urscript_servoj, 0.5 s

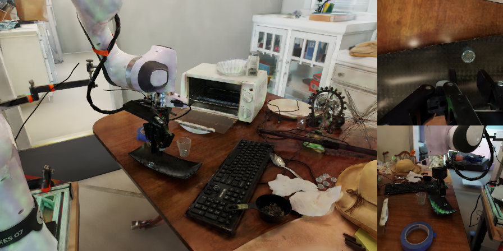R joints 22 11 11 -139 -3 141 10, 366 245 60, -16 -9 -98, -43 90 -1, 30. Camera 226 -481 542, 30 84 -46, 94 -34 -1
servoj([0.3927, 0.1957, 0.1852, -2.4335, -0.0566, 2.4650, 0.1714])
rq_move(168)

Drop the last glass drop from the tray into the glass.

servoj([0.3891, 0.2230, 0.1969, -2.4421, -0.0180, 2.4689, 0.1553])
rq_move(166)
